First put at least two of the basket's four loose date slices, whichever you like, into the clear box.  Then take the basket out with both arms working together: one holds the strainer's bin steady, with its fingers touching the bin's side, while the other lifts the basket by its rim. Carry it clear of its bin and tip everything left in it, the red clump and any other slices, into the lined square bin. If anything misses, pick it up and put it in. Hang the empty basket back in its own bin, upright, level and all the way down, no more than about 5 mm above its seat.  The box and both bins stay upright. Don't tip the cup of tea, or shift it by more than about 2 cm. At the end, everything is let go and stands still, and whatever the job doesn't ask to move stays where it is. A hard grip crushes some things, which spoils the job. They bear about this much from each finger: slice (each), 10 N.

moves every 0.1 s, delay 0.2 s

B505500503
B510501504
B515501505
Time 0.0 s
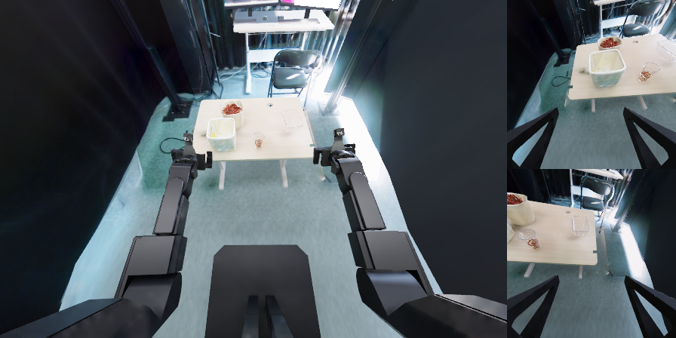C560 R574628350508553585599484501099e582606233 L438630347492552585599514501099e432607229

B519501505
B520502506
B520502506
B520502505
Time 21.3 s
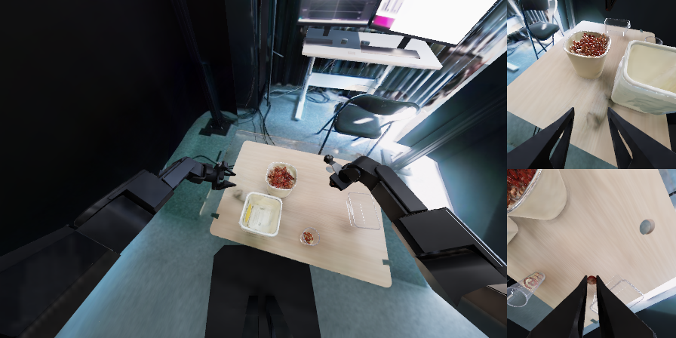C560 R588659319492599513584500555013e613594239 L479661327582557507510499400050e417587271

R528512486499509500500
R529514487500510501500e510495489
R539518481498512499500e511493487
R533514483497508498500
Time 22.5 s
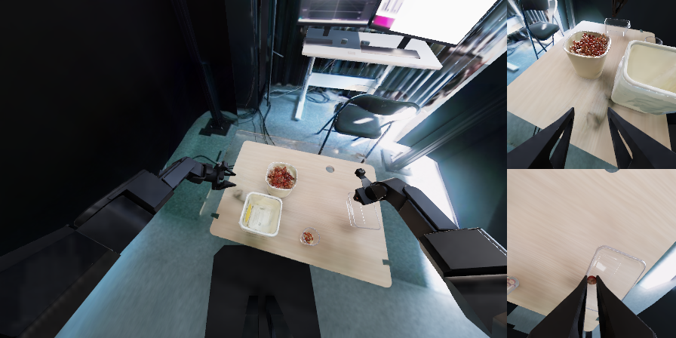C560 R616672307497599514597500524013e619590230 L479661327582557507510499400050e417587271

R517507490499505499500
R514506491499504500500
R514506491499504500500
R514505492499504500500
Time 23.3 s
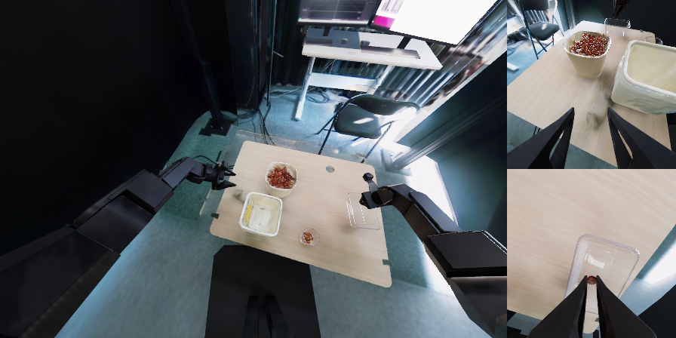C560 R624676303498599514599500516013e620590229 L479661327582557507510499400050e417587271

R507500498
R506500498
R506500498
R505500498
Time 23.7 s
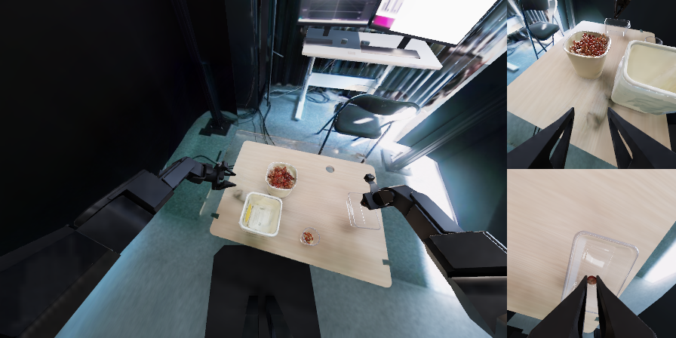C560 R625676303498599513599500515013e620589229 L479661327582557507510499400050e417587271

R502501499
R500501498
hold
hold
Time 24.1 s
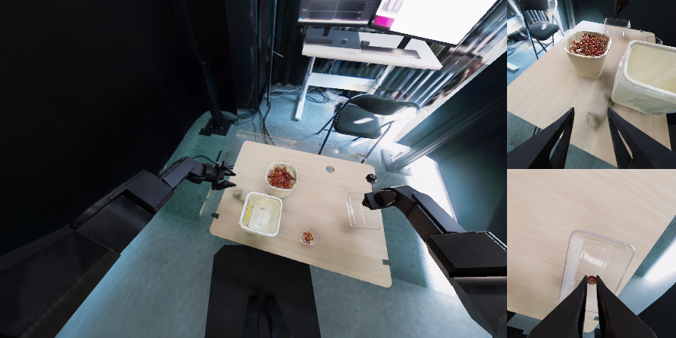C560 R626676303498599513599500514013e620589229 L479661327582557507510499400050e417587271

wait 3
R499513502
R498523504
R499528500
R493519504
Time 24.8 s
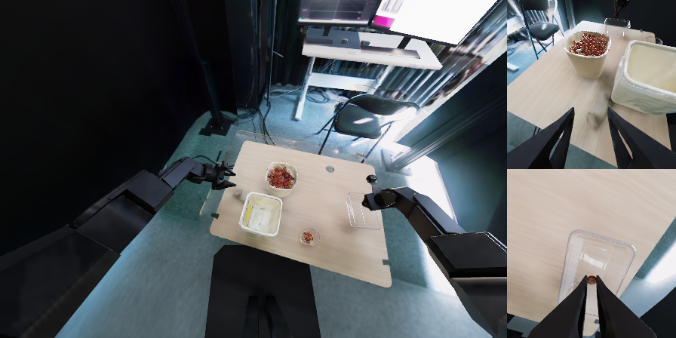C560 R627678302498599515599500514013e620589229 L479661327582557507510499400050e417587271

R493516503
R497514503
R496513503
R494512503
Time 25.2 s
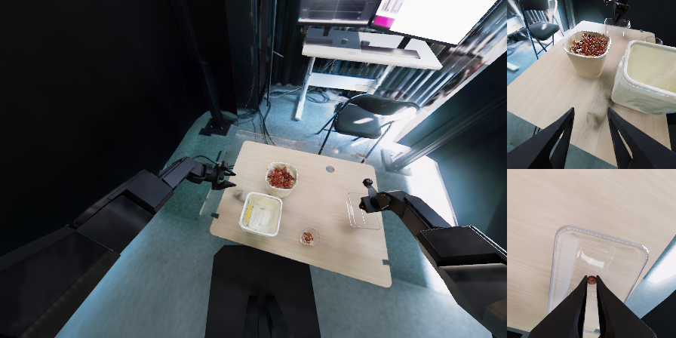C560 R627685302498599514599500513013e618590234 L479661327582557507510499400050e417587271

R494511502
R494510503
R494510504
R494509504
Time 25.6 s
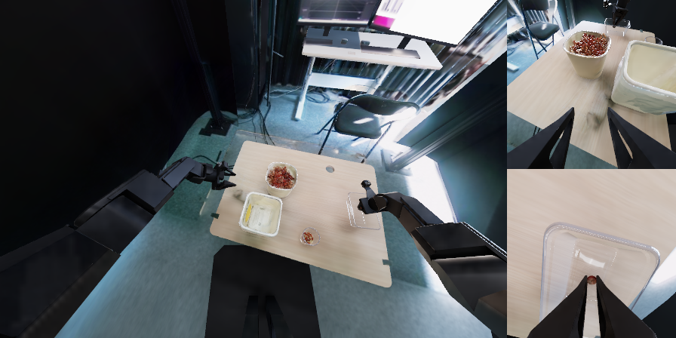C560 R628689302498599514599500513013e617591238 L479661327582557507510499400050e417587271

R493507504
R494504504500499499522
R494502504500499499522
R493501505500498500513
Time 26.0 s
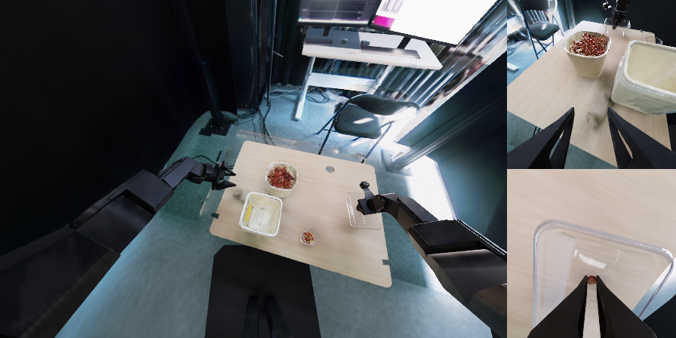C560 R628692302499599513599500512021e616591240 L479661327582557507510499400050e417587271

R493502504
R493502505
R494500506
R497500504
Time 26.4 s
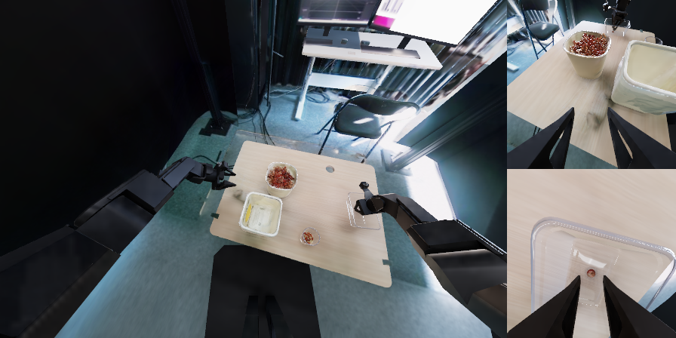C560 R627692302499599513599499513034e616591240 L479661327582557507510499400050e417587271

hold
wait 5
R500479500
R500457500
R495442509505499501500
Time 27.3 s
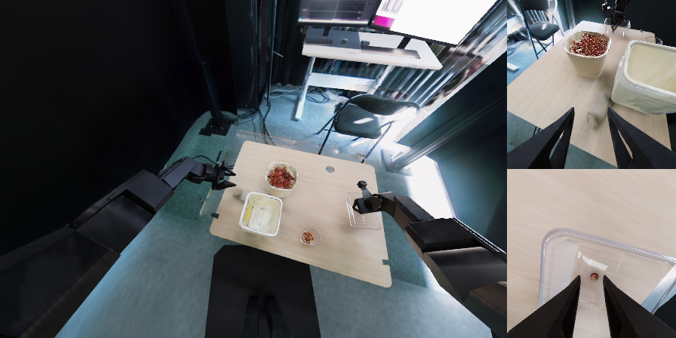C560 R625691302499600509599499513034e616591238 L479661327582557507510499400050e417587271

R498440511505499499500
R477449519505491500500
R458460522505483501500
R456472519503484501500
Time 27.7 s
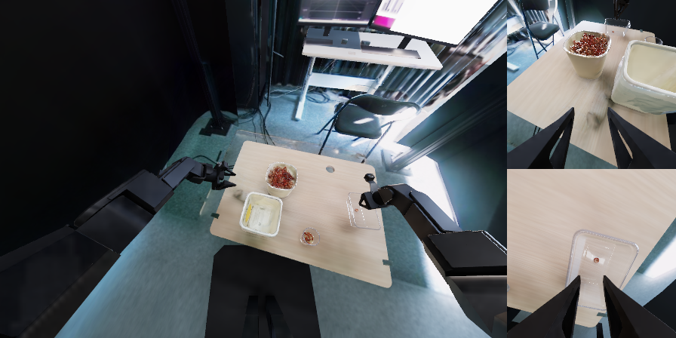C560 R622671304499599511599499516034e619590229 L479661327582557507510499400050e417587271

R462479516502487500500
R463483515502489501500
R471486514503492501500
R472486514503492501500
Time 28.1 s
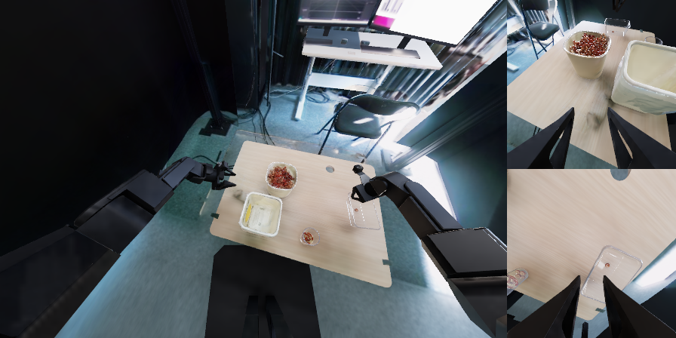C560 R609664308497599511595499532034e619590230 L479661327582557507510499400050e417587271

R471486512501490500500
R463483517502489501500
R471486514502492501500
R472488512502492501500
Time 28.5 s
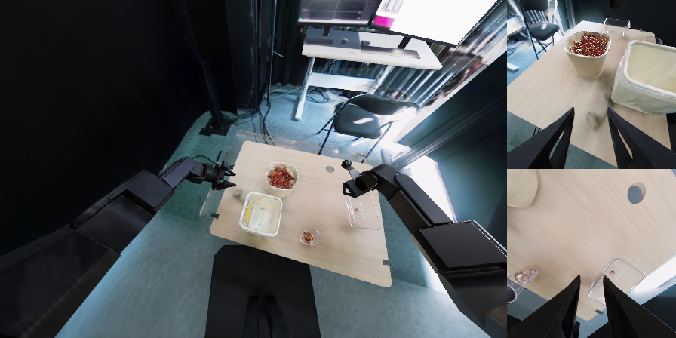C560 R597659314495599511589500545034e617591234 L479661327582557507510499400050e417587271

R471488511501491500500
R463485516502489501500
R470488513502492502500
R473490512502492501500e497497517
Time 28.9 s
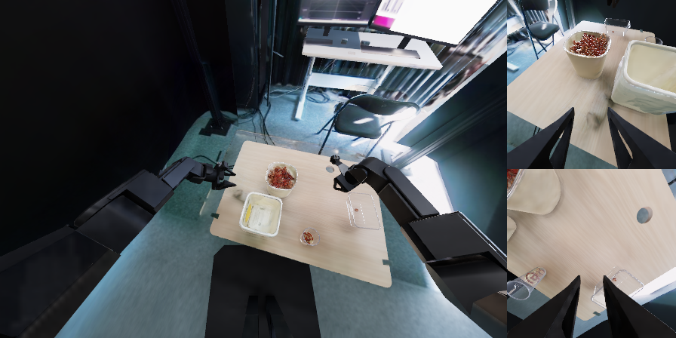C560 R588656317494599510584500554034e615592239 L479661327582557507510499400050e417587271

R471491511501490500500e497496520
R466488514501488500500
R475490511501493501500
R471494509501493502500
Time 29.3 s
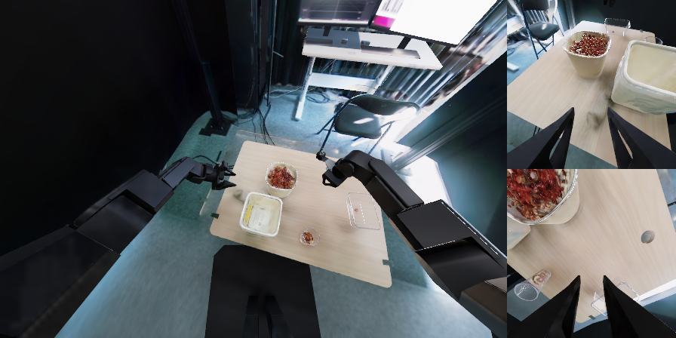C560 R576652323494599510575498566034e611592247 L479661327582557507510499400050e417587271

R468495509500490501500
R462493514500489501500e489495528
R474495511500494501500e495493522
R479498507499493501500
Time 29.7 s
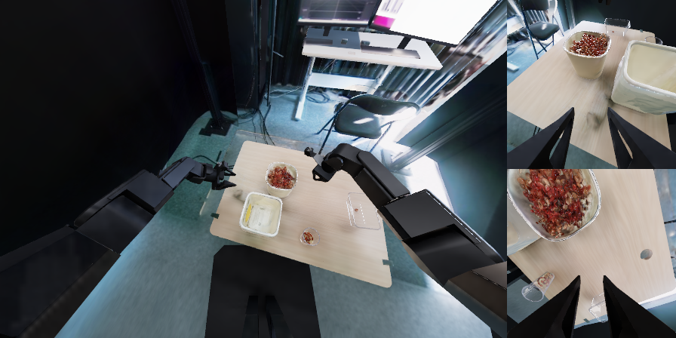C560 R564650327491599510566498575034e608592254 L479661327582557507510499400050e417587271

R474499508499491501500
R462497512499490501500
R472496509500494501500
R475498508500494501500e491493520
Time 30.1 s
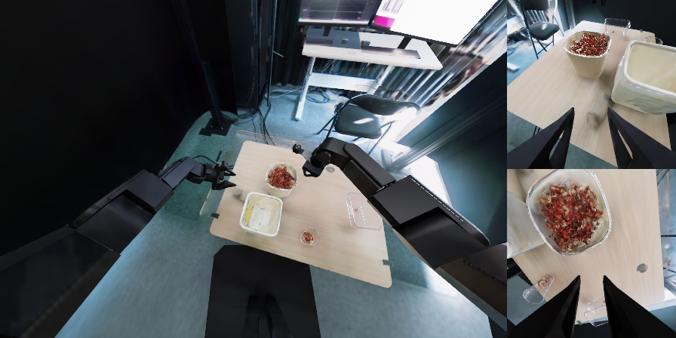C560 R556649330490599508558499581034e604590262 L479661327582557507510499400050e417587271

R475500509499491500500e489490525
R470497513499489500500
R477497510500494501500
R474499506499494501500
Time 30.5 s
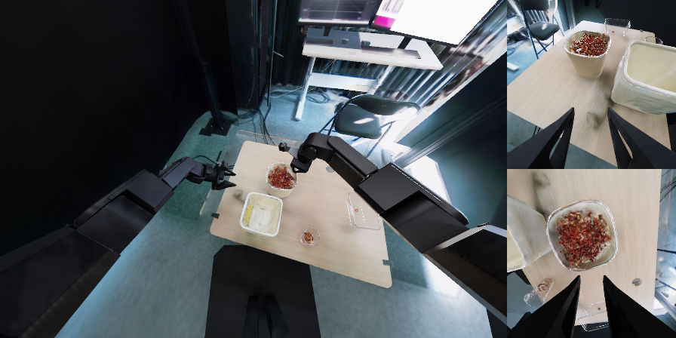C560 R543647336489599507546498589034e597588272 L479661327582557507510499400050e417587271

R472500507498491500500
R467497514499491500500e476486528
R474496511500494501500e484488521
R486508506500495500500
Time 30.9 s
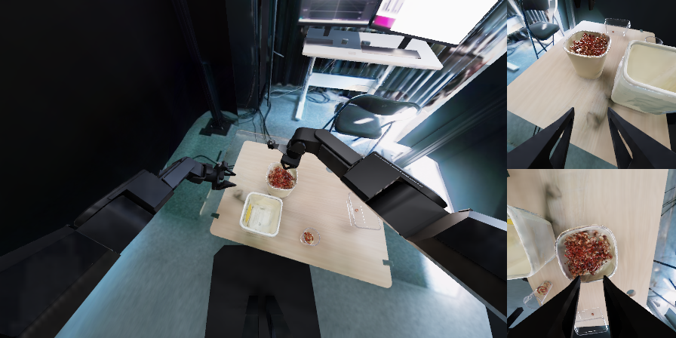C560 R531646340488599505535499594034e590585279 L479661327582557507510499400050e417587271

R489518502499496500500
R492521501498497498500
R490509501
R497507502
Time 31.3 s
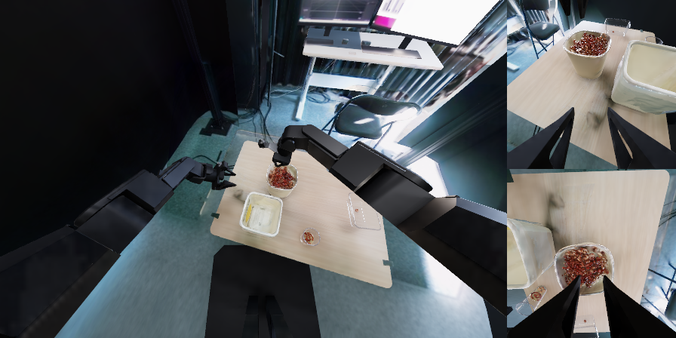C560 R526649341487599505529499596034e585582285 L479661327582557507510499400050e417587271

R502510501
R502513498
R499510498
R498509498
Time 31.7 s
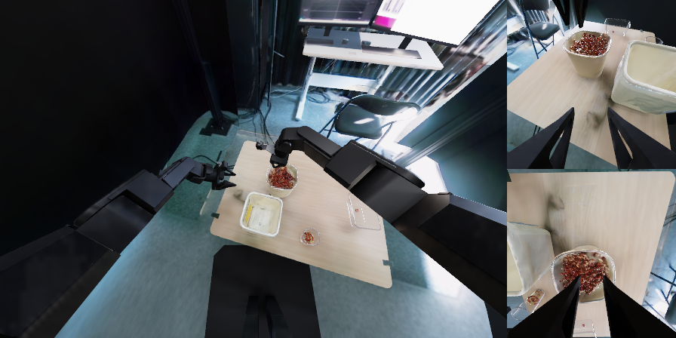C560 R525653342487599505529499596034e581582287 L479661327582557507510499400050e417587271

R499509499
R500509499
R500507499
R499503499
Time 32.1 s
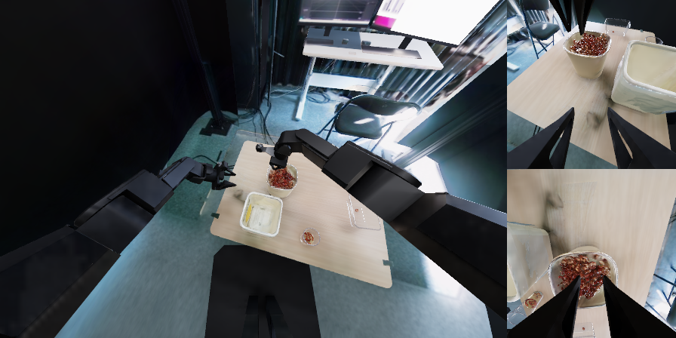C560 R525657342487599504528500596034e580582287 L479661327582557507510499400050e417587271

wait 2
R498500500
hold
R499510500
R500518500500501500500
R503522498
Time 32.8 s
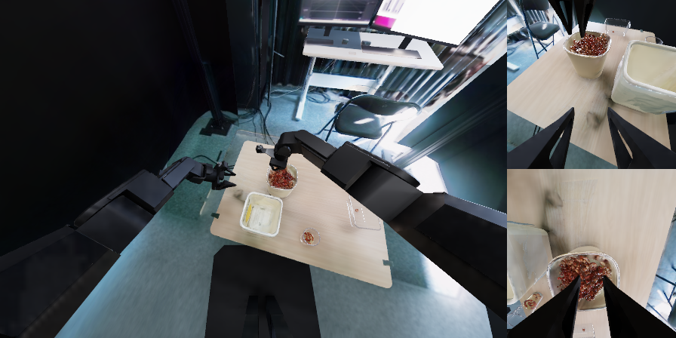C560 R524658342486599505528499596034e579582287 L479661327582557507510499400050e417587271

R504517498498502499500
R504513499
R502510501
R501509500
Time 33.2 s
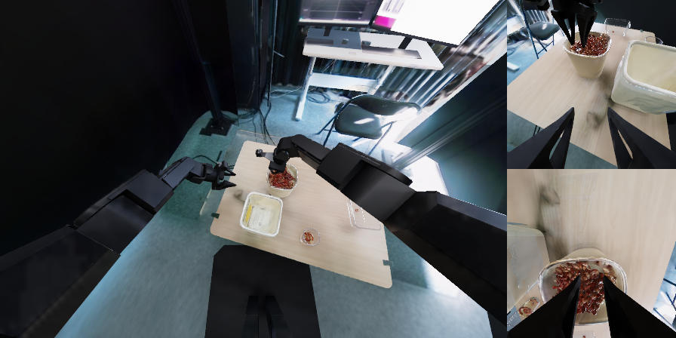C560 R524665342487599503529501596034e576582288 L479661327582557507510499400050e417587271

R501509500
R502509500
R502508500
R502507500
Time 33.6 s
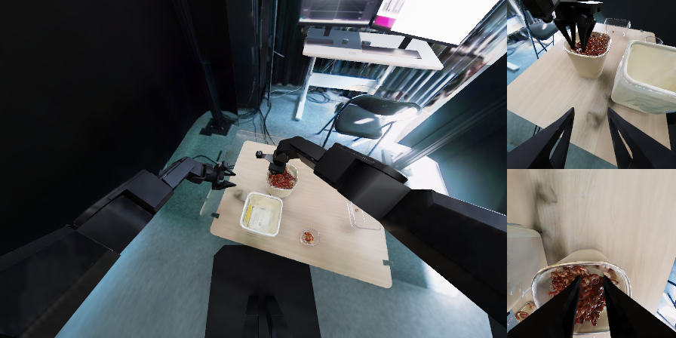C560 R524668342487599503530501596034e573582289 L479661327582557507510499400050e417587271

R501505500
R501502500
hold
hold
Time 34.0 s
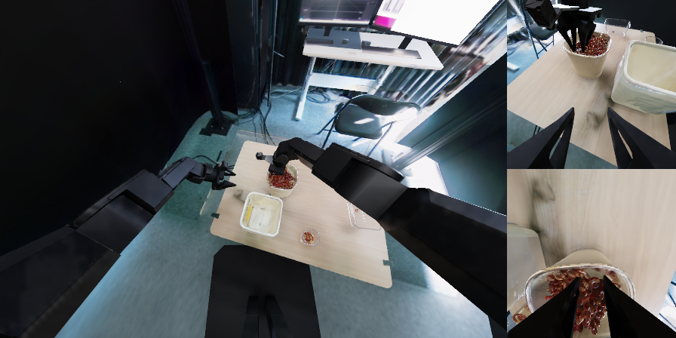C560 R524670341487599503530501595034e572581290 L479661327582557507510499400050e417587271

R501501500501500500487
R501501501501500500487
R501501499500500500493
hold
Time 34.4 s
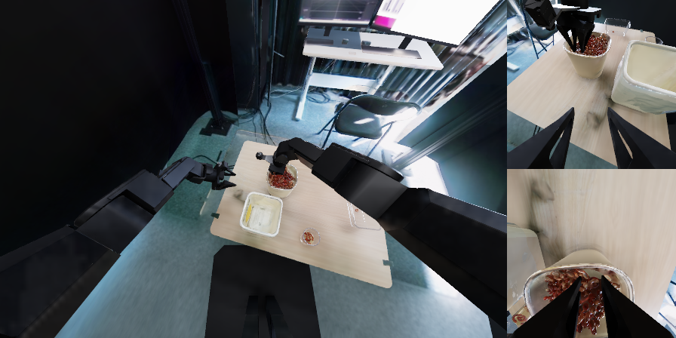C560 R525670342487599504530500595021e572581290 L479661327582557507510499400050e417587271

hold
hold
R499500499500500501495
R499500500500500501495
hold
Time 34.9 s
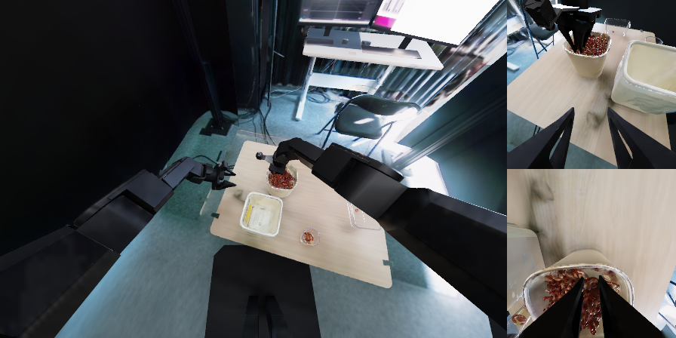C560 R525670342487599504530500595020e572581290 L479661327582557507510499400050e417587271

hold
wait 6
R500493500
R500486500
R501471501
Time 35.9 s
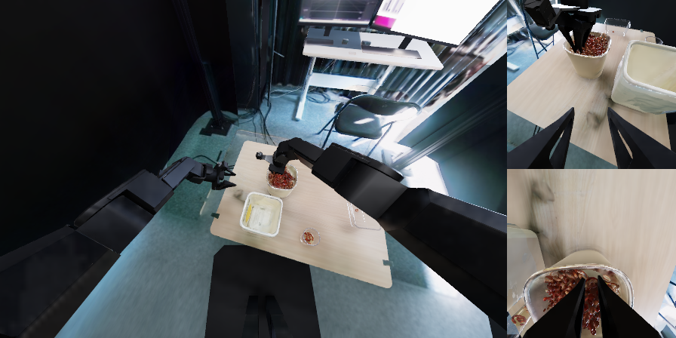C560 R525669342488599504529500596017e574582289 L479661327582557507510499400050e417587271

R505464498
R515473493501504502500
R525485488501508502500
R529495482500509501500
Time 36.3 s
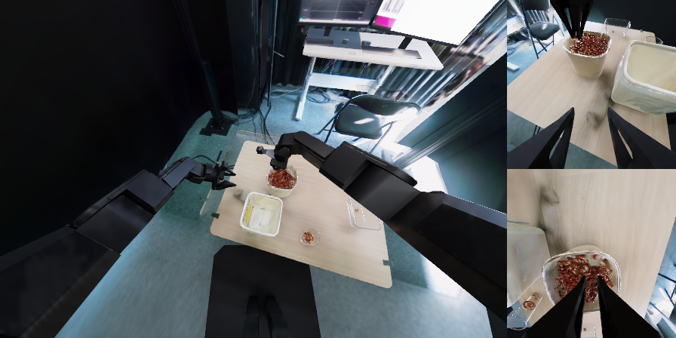C560 R527656342488599505532499595017e582583285 L479661327582557507510499400050e417587271

R531499482500509500500
R529498484500510501500
R531498483500510501500
R522500487500506501500
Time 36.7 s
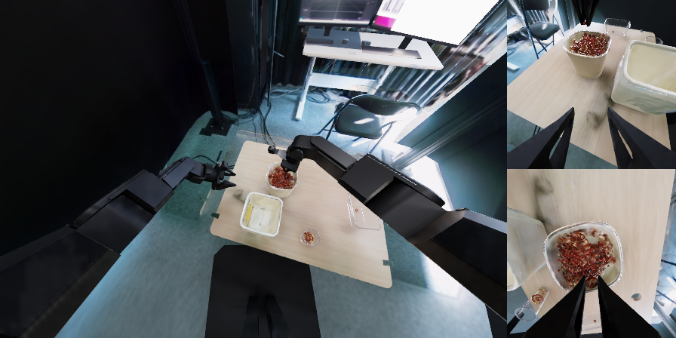C560 R539655336489599507545499589017e593587276 L479661327582557507510499400050e417587271

R523501487500506501500
R526499487500509501500
R533500481500510500500
R527502486499507499500
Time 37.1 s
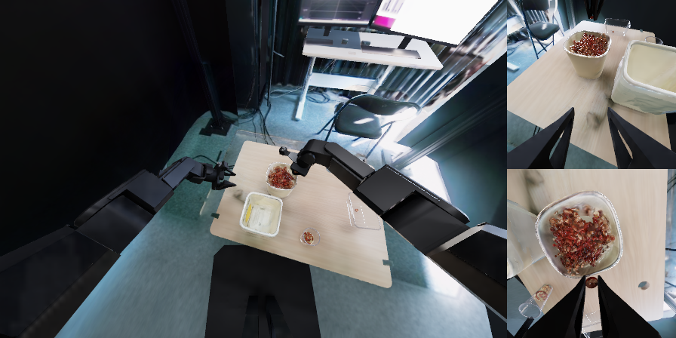C560 R548655332488599509555499584017e601588268 L479661327582557507510499400050e417587271

R523501487499507500500
R525500487500509501500
R532502480500510501500
R529504485499507499500
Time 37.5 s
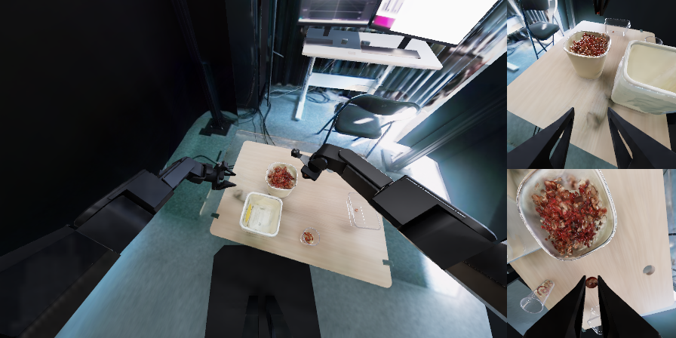C560 R558655327489599510564499577017e608588260 L479661327582557507510499400050e417587271

R525503488500506500500
R525502487500509501500
R533505480499511500500
R527506485499507499500
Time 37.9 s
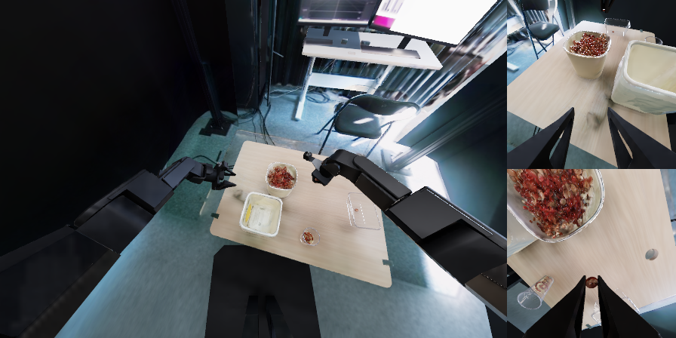C560 R569656322490599511573499568017e614588252 L479661327582557507510499400050e417587271

R524505488499507500500
R526505487500509501500
R533510480499510500500
R527508484498507499500
